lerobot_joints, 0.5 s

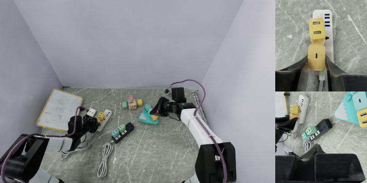R joints 7 94 74 -29 -35 28, 384 -149 194, 47 64 -61, 7 -72 -69, 0. L joints -11 95 29 41 12 7, 387 200 56, 83 -36 -43, -40 -91 -1, 28. Camera -61 -64 864, 67 0 -74, 1 -100 1
{"right_j1.pos": 7.0, "right_j2.pos": 94.1, "right_j3.pos": 73.7, "right_j4.pos": -28.5, "right_j5.pos": -35.1, "right_j6.pos": 27.6, "right_grip.pos": 0, "left_j1.pos": -11.1, "left_j2.pos": 95.3, "left_j3.pos": 28.9, "left_j4.pos": 40.7, "left_j5.pos": 11.7, "left_j6.pos": 6.9, "left_grip.pos": 30}

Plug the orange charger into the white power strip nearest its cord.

{"right_j1.pos": 7.0, "right_j2.pos": 94.1, "right_j3.pos": 73.7, "right_j4.pos": -28.5, "right_j5.pos": -35.1, "right_j6.pos": 27.6, "right_grip.pos": 0, "left_j1.pos": -10.9, "left_j2.pos": 96.5, "left_j3.pos": 28.7, "left_j4.pos": 44.1, "left_j5.pos": 12.0, "left_j6.pos": 5.6, "left_grip.pos": 0}
